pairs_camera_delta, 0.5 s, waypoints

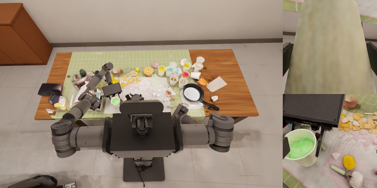R -119 25 1143, -45 -36 82, 84 -49 24, 78. L -217 69 1283, 28 95 13, 95 -30 13, 64. Camera 1255, -2 -47 -88

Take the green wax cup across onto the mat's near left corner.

R: position x=+2 y=-1 z=+3 rotation rx=-0.1 ry=+0.4 rz=-0.3 grip=+1 | L: position x=-24 y=+39 z=+18 rotation rx=-1.8 ry=+2.1 rz=+4.8 grip=-1
